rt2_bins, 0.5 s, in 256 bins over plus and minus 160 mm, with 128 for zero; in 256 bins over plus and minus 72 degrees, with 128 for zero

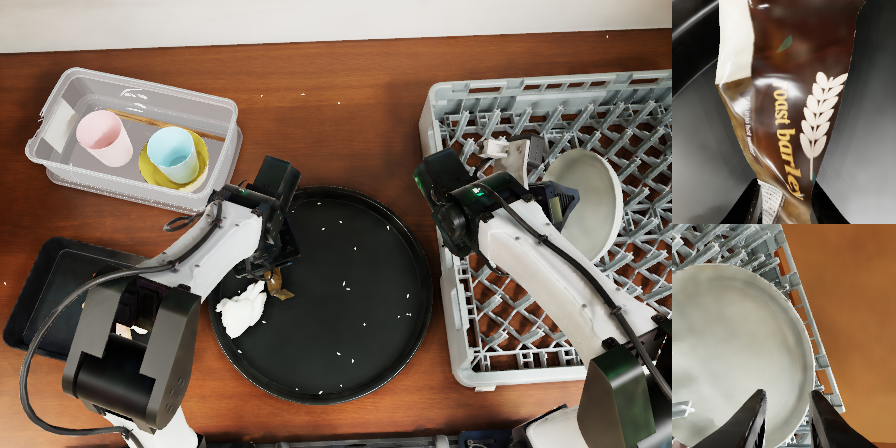R 324 -292 210, 36 -87 -33, -33 -45 83, 22. L 314 132 21, 7 3 -100, 31 -95 -1, 21. Camera 33 28 902, 36 -1 -93, -4 -100 0

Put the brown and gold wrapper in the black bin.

0 118 130 132 123 140 128 197 129 127 128 128 128 128 255
